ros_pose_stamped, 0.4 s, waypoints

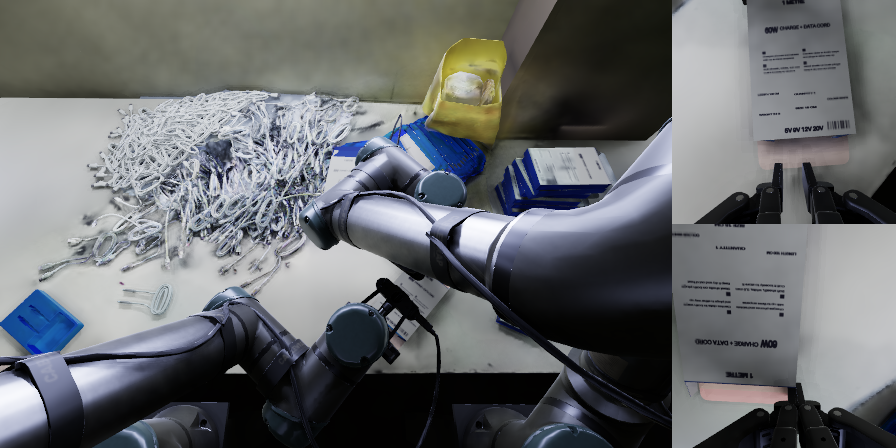R 383 -176 21, 7 -8 -99, 64 77 -2, 1. L 213 -66 28, 18 -19 -97, -72 -70 0, 21. Camera 87 13 757, 46 0 -89, 1 -100 0
right_pose: {position: {x: 0.3830, y: -0.1763, z: 0.0215}, orientation: {x: 0.337, y: 0.940, z: -0.026, w: 0.048}}
right_gripper: {position: 0.0006}
left_pose: {position: {x: 0.2130, y: -0.0658, z: 0.0280}, orientation: {x: 0.913, y: -0.385, z: 0.121, w: 0.053}}
left_gripper: {position: 0.0212}

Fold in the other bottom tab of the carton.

right_pose: {position: {x: 0.3829, y: -0.1761, z: 0.0215}, orientation: {x: 0.337, y: 0.940, z: -0.026, w: 0.048}}
right_gripper: {position: 0.0000}
left_pose: {position: {x: 0.2104, y: -0.0599, z: 0.0336}, orientation: {x: 0.913, y: -0.385, z: 0.120, w: 0.054}}
